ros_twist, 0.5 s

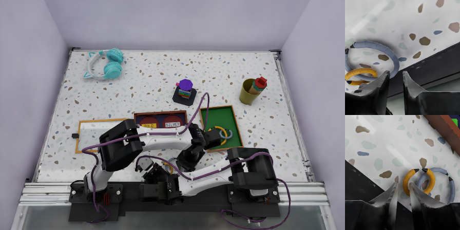R 71 58 27, 66 31 -69, 65 -69 31, 21. L 84 -37 35, -7 -3 -100, -61 -79 6, 20. Camera -170 24 964, 48 -1 -88, 0 -100 1

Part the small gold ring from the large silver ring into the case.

right_twist: {linear: {x: 0.000, y: 0.001, z: -0.003}, angular: {x: 0.00, y: 0.00, z: 0.00}}
right_gripper: {position: 0.020}
left_twist: {linear: {x: -0.001, y: 0.000, z: -0.004}, angular: {x: 0.00, y: 0.00, z: 0.00}}
left_gripper: {position: 0.019}
